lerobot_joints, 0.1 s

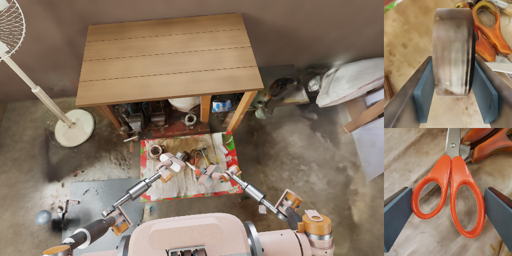R joints 124 -79 -146 -58 44 40 -14, 466 -99 46, 38 40 -83, 72 -70 -1, 65. L joints -111 -99 146 -51 -4 36 -15, 570 20 83, 44 -38 -81, -67 -74 -1, 29. Camera 1 -23 1516, 48 -3 -88, -10 -99 -2
{"right_j1.pos": 123.9, "right_j2.pos": -78.8, "right_j3.pos": -145.8, "right_j4.pos": -57.5, "right_j5.pos": 43.6, "right_j6.pos": 40.2, "right_j7.pos": -13.7, "right_grip.pos": 83, "left_j1.pos": -111.3, "left_j2.pos": -98.7, "left_j3.pos": 146.2, "left_j4.pos": -50.7, "left_j5.pos": -4.2, "left_j6.pos": 35.6, "left_j7.pos": -14.6, "left_grip.pos": 38}

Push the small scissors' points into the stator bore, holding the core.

{"right_j1.pos": 125.1, "right_j2.pos": -80.8, "right_j3.pos": -146.6, "right_j4.pos": -52.6, "right_j5.pos": 46.1, "right_j6.pos": 36.7, "right_j7.pos": -16.3, "right_grip.pos": 77, "left_j1.pos": -111.3, "left_j2.pos": -98.7, "left_j3.pos": 146.2, "left_j4.pos": -50.7, "left_j5.pos": -4.2, "left_j6.pos": 35.6, "left_j7.pos": -14.6, "left_grip.pos": 32}
